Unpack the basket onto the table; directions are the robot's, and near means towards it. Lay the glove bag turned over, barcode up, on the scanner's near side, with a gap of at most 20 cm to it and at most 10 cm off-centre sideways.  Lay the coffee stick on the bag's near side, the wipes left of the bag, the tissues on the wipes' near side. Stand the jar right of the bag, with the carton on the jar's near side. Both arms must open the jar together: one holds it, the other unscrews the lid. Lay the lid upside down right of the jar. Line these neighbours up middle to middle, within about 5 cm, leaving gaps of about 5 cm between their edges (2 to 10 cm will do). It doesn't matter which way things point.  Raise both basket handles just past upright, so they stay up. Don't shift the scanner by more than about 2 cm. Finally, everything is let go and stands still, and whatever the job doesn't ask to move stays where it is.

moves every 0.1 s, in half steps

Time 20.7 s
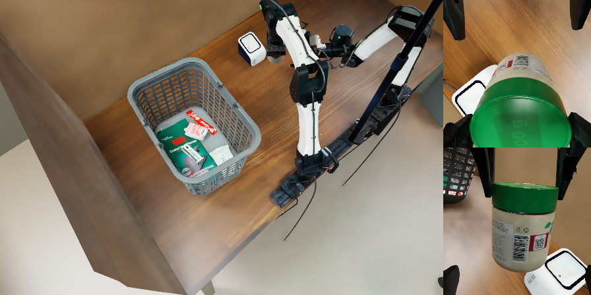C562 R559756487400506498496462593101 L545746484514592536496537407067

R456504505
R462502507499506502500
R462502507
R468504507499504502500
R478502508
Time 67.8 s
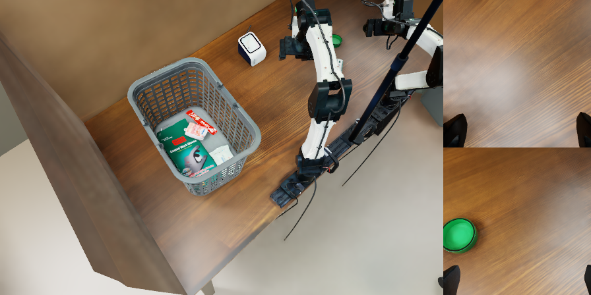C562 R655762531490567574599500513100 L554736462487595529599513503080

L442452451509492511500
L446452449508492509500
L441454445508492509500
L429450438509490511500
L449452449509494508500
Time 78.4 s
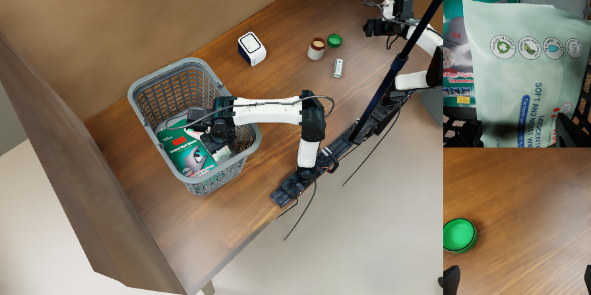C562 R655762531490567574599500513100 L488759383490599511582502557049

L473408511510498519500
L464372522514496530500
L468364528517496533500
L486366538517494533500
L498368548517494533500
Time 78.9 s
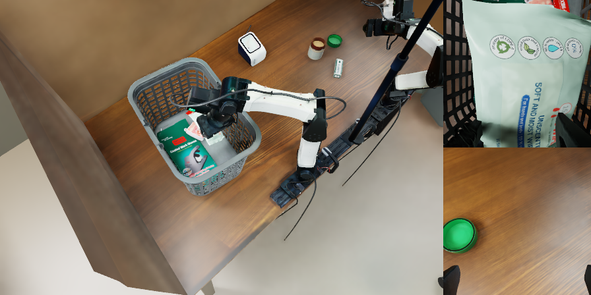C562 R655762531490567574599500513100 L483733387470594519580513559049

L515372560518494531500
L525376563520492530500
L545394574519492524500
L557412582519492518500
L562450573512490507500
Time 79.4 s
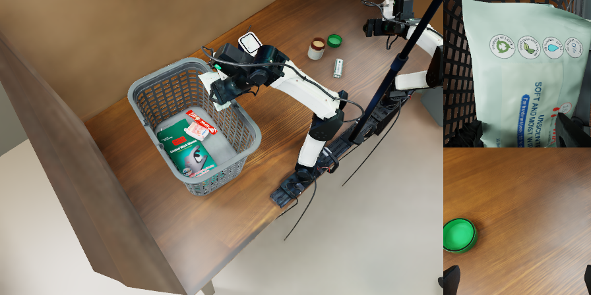C562 R655762531490567574599500513100 L491709404453583531577521560049

L555480559507488501500
L550500550503486497500
L531510531500486494500
L531526529496486492500
L536540535492488488500
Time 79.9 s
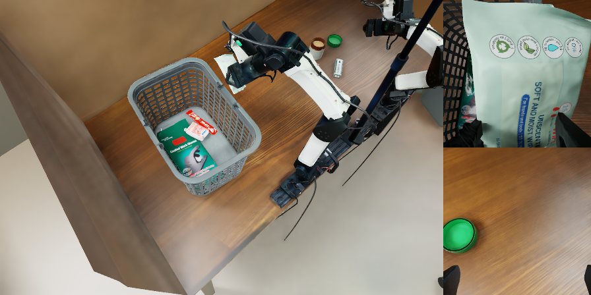C562 R655762531490567574599500513100 L502706415453581535577518562049

L544546547493490486500
L530538530493488489500
L522548524492486488500
L521560528490488487500
L527572539487490484500
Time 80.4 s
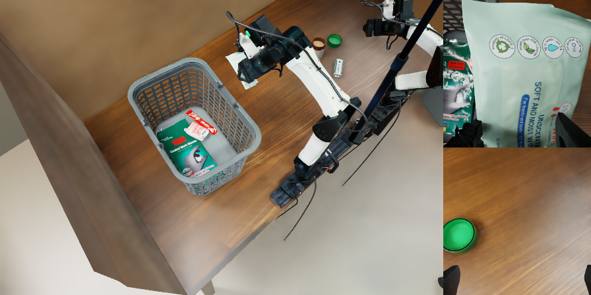C562 R655762531490567574599500513100 L512714426462587533578511561049

L515558529489490488500
L503566524489488488500
L495582525486490486500
L500600528483492483500
L498584524483494486500
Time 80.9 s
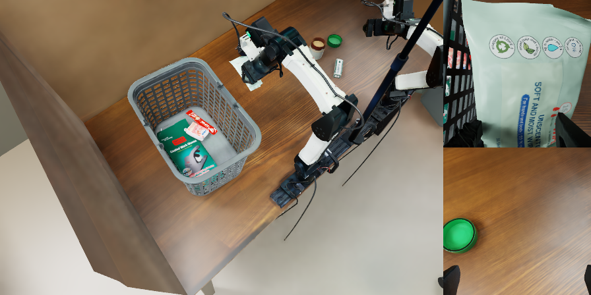C562 R655762531490567574599500513100 L516725432469591529577506563049

L496590520484494484500
L492596519484494484500
L495610519483494480500
L496594515483496483500
L498596514483496483500
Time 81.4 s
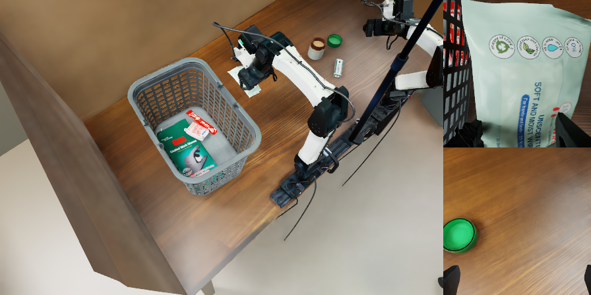C562 R655762531490567574599500513100 L515739435476595522576504565049

L497598516484496484500
L498614514484496481500
L501598508486498483500
L502596504484498481500
L498600506486496483500
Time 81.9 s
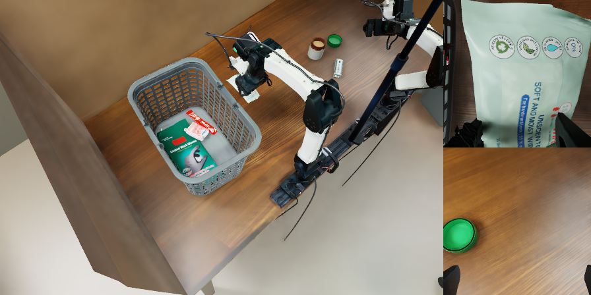C562 R655762531490567574599500513100 L514752438483597518575501566049

L498616506484496481500
L501600498483496483500
L504596495483496483500
L500600497484496484500
L500616494483496483500
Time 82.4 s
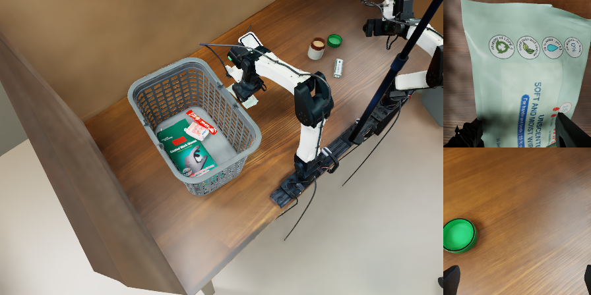C562 R655762531490567574599500513100 L514769441491599513575498567049

L503600490483496483500
L504592485486496486500
L502584486489496488500
L504588483488496490500
L507584480486496488500
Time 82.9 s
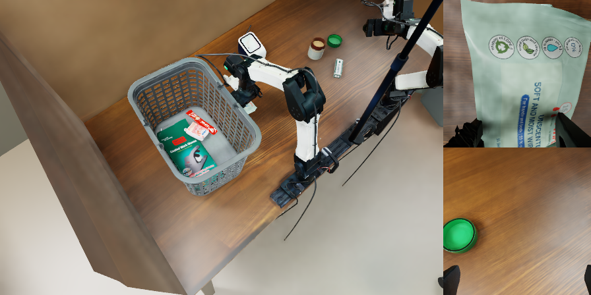C562 R655762531490567574599500513100 L514782442497599510574496567049

L507564480488498490500
L505556481490498494500
L504554483491498495500
L507558480490498494500
L508558478488498493500
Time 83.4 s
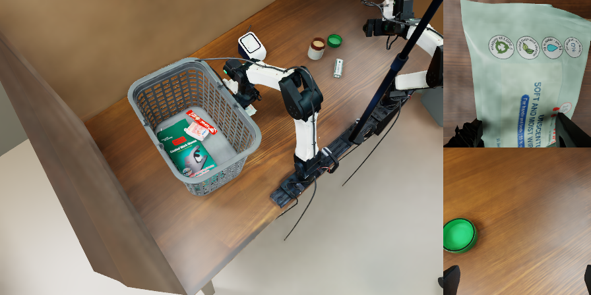C562 R655762531490567574599500513100 L514787442498600509574495568049

L507556480490498494500
L507554480490498494500
L507552480490498494500
L507548477490498494500
L507542477490498494540
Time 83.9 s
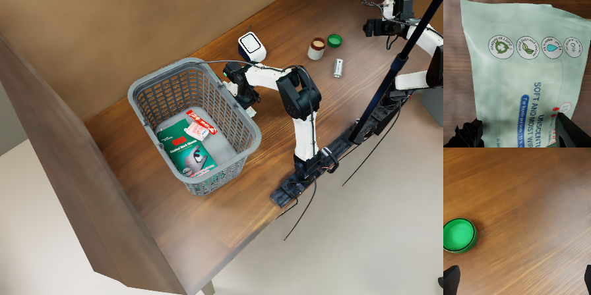C562 R655762531490567574599500513100 L514790442498600509573495568058

L508538478490498494540
L507538480490498494523
L507538480490498494500
L507538480490498494500
L505530481491498495500
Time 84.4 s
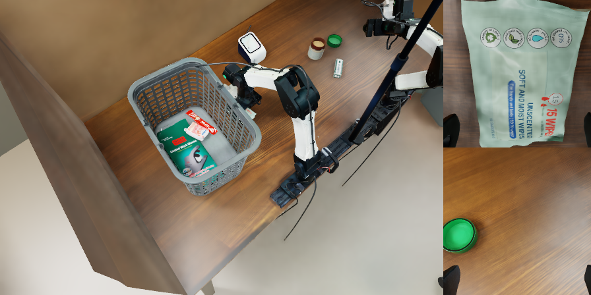C562 R655762531490567574599500513100 L514793440500600506573496568091

L502516488
L500506494
L498502496
hold
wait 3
L500466497
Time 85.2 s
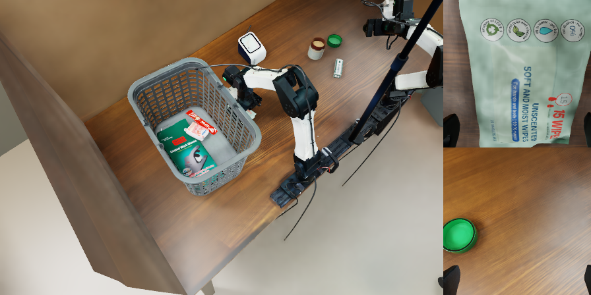C562 R655762531490567574599500513100 L515794439501600505573496569091

L500430497
L498386506506498508500
L486352522517494520500
L491328526526492528500
L499324526527488530500
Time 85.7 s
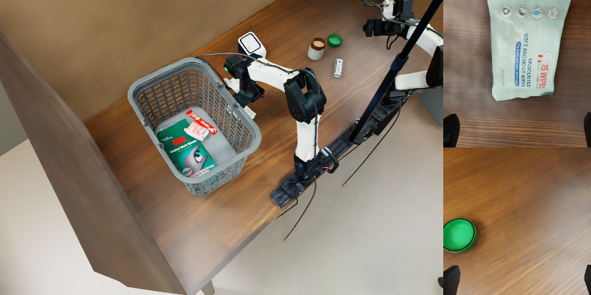C562 R655762531490567574599500513100 L516776437499600506570497571091

L509326518527488530500
L511328515527486530500
L505328504528484529500
L500326497530484530500
L493328486530482530500
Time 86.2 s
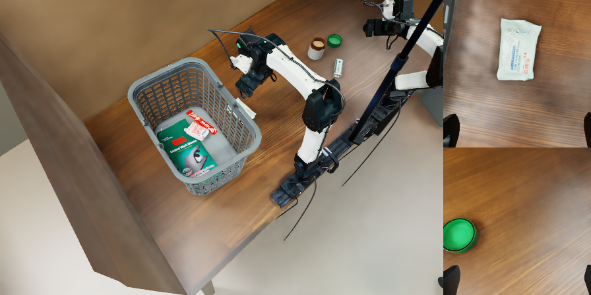C562 R655762531490567574599500513100 L518746438484597517564497577091

L490330478530482530500
L474336465530480530500
L462342455531480529500
L447378445525480523500
L443412444519484518500
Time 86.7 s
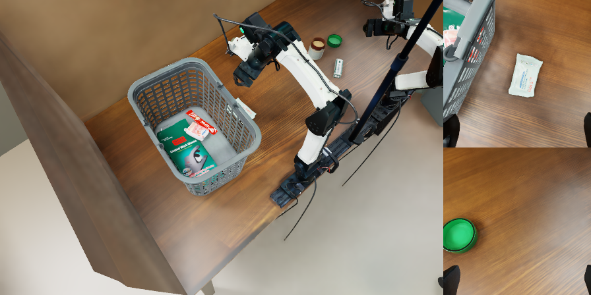C562 R655762531490567574599500513100 L509720431466590528552493585091

L444436445514488512500
L466452466511496509500
L462470473509500505500
L454484471506500502500
L437486463506498502500
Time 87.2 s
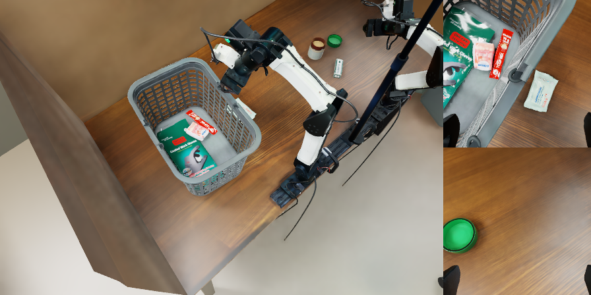C562 R655762531490567574599500513100 L497716421461588527541490591091

L457484477507502504500
L457488480507504504500
L450490479507504504500
L435494471507500501500
L453494481506504502500
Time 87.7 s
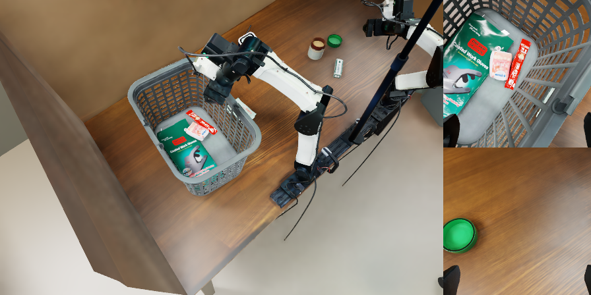C562 R655762531490567574599500513100 L484718413461588526535488593091

L458504485504504501500
L456512487503504500500
L442520482503500497500
L455514491
L463524497500504497500
